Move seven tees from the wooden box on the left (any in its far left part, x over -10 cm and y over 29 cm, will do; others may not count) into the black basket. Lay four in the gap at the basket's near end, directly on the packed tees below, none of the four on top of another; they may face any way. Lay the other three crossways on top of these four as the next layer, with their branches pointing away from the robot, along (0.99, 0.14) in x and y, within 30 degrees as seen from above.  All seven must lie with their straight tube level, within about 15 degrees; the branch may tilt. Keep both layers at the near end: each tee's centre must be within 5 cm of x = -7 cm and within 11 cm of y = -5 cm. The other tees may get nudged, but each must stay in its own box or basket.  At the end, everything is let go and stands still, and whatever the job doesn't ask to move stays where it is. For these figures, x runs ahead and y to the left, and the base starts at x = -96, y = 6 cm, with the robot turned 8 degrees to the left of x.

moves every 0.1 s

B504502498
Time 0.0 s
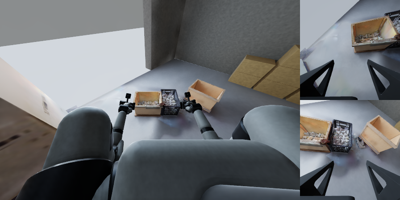C546 R589651388512565575598479502089e579599270 L449653386488565575598520498089e459600268

B509504499
B513506500
B516508500
B518509500
B518509500
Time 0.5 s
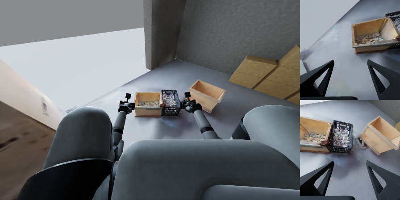C547 R589657381513565575598479501089e578606263 L449659380489565575598520497089e458607262

B518509500
B518508500
B518508500
B518508500
B517509500
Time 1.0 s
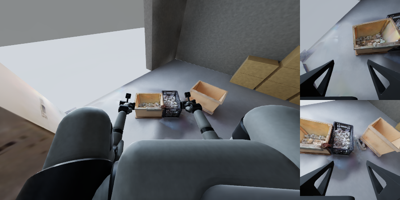C546 R583659384513565575598479502089e573608266 L443661383489565575598520497089e452609265

B517509500
B517509500
B518509500
B518509500
B518508500
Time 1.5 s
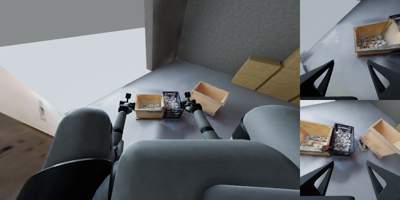C546 R585654385514565575598479501089e573602267 L445656385489565575598520496089e453603267

B518508500
B518508499
B517509500
B517509500
B517509500
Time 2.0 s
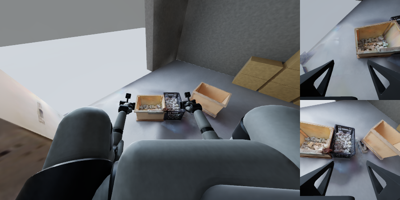C547 R585656386513565575598479502089e575604268 L446657385489565575598520497089e455605267

B518509500
B518508500
B518508500
B518509500
B517509500
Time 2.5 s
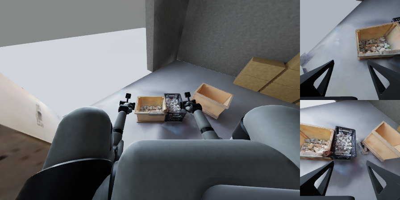C547 R583656383513565575598479501089e573605265 L444658383489565575598520497089e453606265

B517509500
B517509500
B518508500
B518508500
B518508499
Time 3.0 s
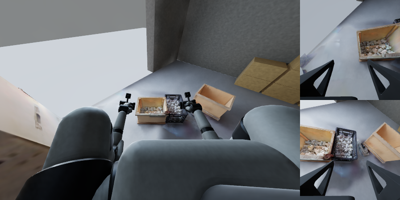C546 R588655386512565575598479503089e580604268 L448657383487565575598520499089e459605265

B518509500
B518509500
B518509500
B517509500
B517509500
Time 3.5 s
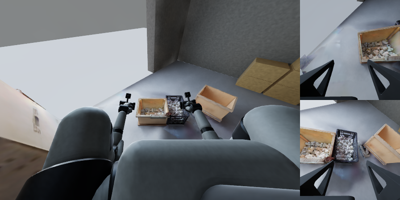C546 R582655386513565575598479501089e571604268 L442657385489565575598520497089e451605267

B517508500
B518508500
B518508500
B518509500
B518509500
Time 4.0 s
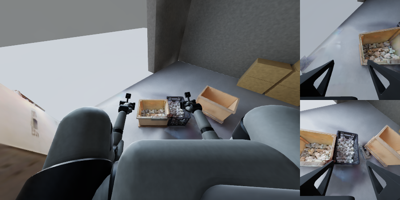C547 R587655386513565575598479501089e576604268 L447657386489565575598520496089e455605268

B517509499
B517509499
B517508500
B518508500
B518508500
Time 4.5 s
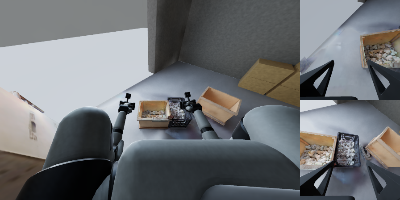C547 R587654387513565575598479502089e577603269 L447656386489565575598520497089e457604268

B518509500
B518509500
B518509500
B517509500
B517509500
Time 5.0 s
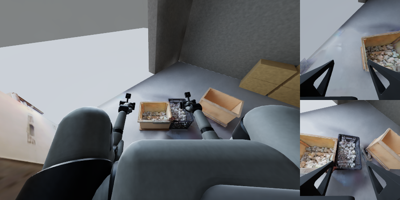C547 R586653383513565575598479501089e575601265 L446654383489565575598520497089e455602265

B517508500
B518508500
B518508499
B518509499
B518509500
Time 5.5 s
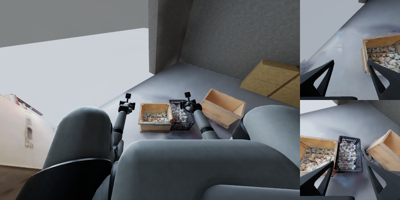C547 R585655385513565575598479501089e574604267 L445657385489565575598520497089e454605267

B518509500
B518509500
B517509500
B517508500
B517508500
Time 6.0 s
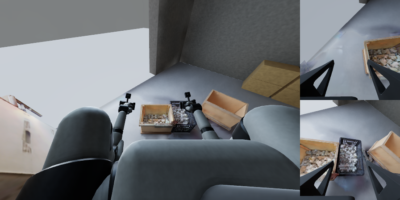C547 R586654387513565575598479501089e576603269 L447656386489565575598520497089e455604268

B517508500
B518509500
B518509500
B518509500
B518509499
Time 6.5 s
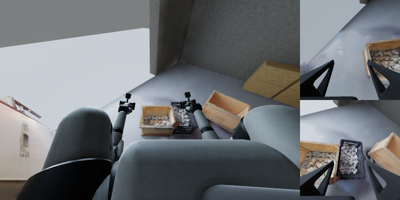C545 R588652390515565575598479499089e575601273 L448654393490565576598520495089e455602274

B518508499
B517508500
B517508500
B517509500
B518509500
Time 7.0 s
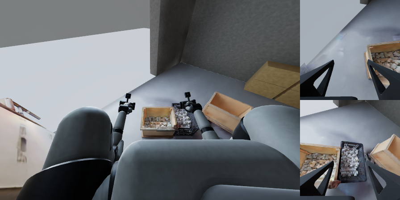C546 R581651386513565575598479502089e571600268 L441653385489565575598520497089e451601267

B518509500
B518509500
B518509500
B518509500
B517508500
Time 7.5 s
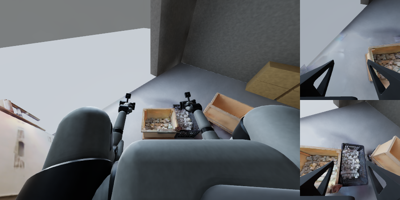C546 R589658386514565575598479500089e576607268 L449660388490565576598520495089e456608269

B517508499
B517508500
B518509500
B518509499
B518509500
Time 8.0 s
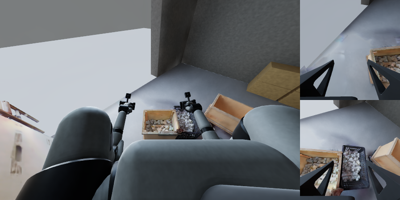C547 R588660384513565575598479501089e577609266 L448662384489565575598520496089e457610266

B518509500
B517508500
B517508500
B517508500
B518509500
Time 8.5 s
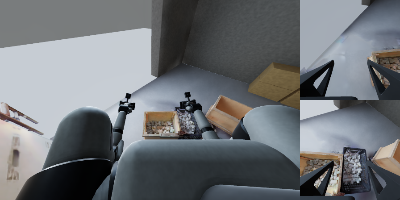C546 R585655386513565575598479501089e575603268 L445657386489565575598520497089e454604268

B518509500
B518509500
B518509500
B518509500
B517509499
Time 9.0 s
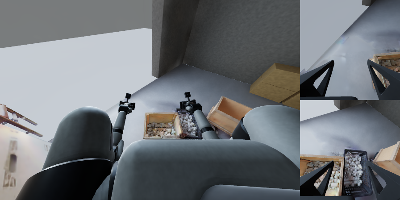C546 R586655387513565575598479502089e577604269 L447657386488565575598520498089e456605268

B517508499
B517508500
B518508500
B518509500
B518509500
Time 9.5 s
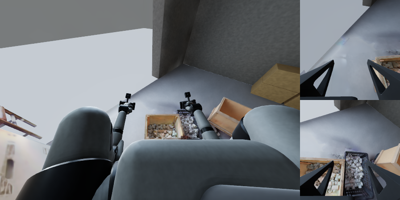C546 R585655385513565575598479501089e574604267 L445657385489565575598520497089e454605267

B518509500
B518509500
B517508500
B517508500
B517508499
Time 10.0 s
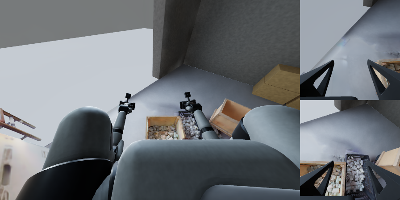C546 R586654385513565575598479501089e576602267 L447656385489565575598520497089e455603267

B518509499
B518509500
B518509500
B518509500
B517509500
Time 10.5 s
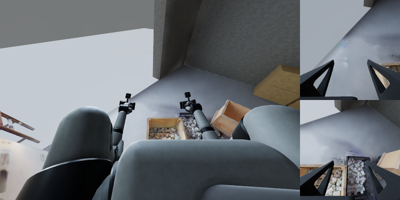C546 R587655389512565575598479502089e577604271 L447657387488565575598520498089e457605269

B517509500
B517508500
B518508500
B518508499
B518509500
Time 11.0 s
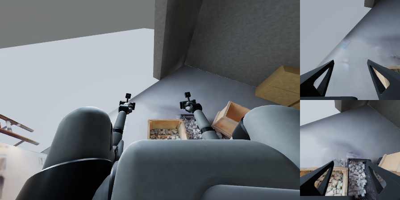C546 R583654386513565575598479502089e572602268 L443656385489565575598520497089e452603267

B513507500
B508505500
B504503500
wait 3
R496497502500498500500e501499501
R484491509500493499500e504496505
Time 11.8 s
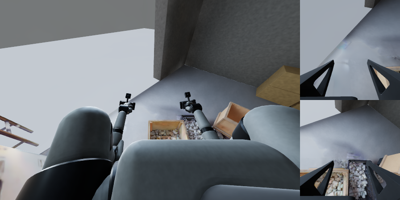C546 R583654387512565575598479503089e574603269 L444656386489565575598520497089e453604268

R466482516501485498500e509491510
R451472521501478496500e513486515
R445468518500474494500e517482518
R439469511498470492500e519477520
R438474501496468490500e521473521
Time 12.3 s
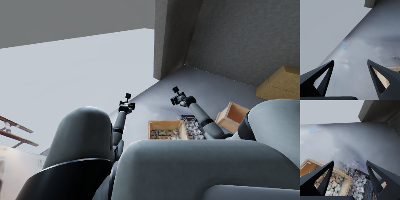C546 R553643393484567573585472545089e580595276 L444656386489565575598520497089e453604268

R443482488494467487500e523469520
R454490476492468485500e523466518
R468498466490470483500e523464516
R484505458488473481500e522462513
R499510454487476481500e521462510
